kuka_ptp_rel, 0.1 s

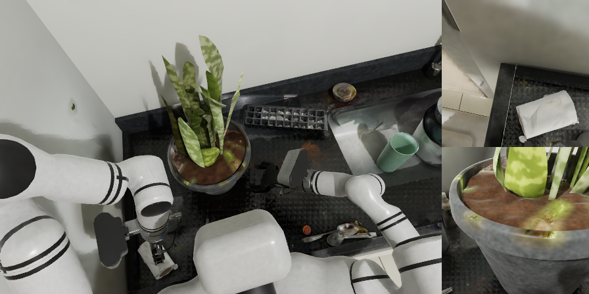R joints -4 111 -102 -102 -116 -53 128, 348 -68 114, 48 66 -58, 81 -58 1, 62. L joints -125 -57 15 -125 57 -50 -182, 178 220 211, -6 28 -96, 98 19 0, 45. Camera 1 1 960, 49 1 -87, -18 -98 -11

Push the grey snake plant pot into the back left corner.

R: PTP_REL {A1 0.05, A2 -0.17, A3 -0.21, A4 0.01, A5 0.10, A6 0.23, A7 0.21}
L: PTP_REL {A1 0.01, A2 0.05, A3 0.04, A4 -0.06, A5 0.03, A6 0.02, A7 -0.01}
L: GRIP(43.6)
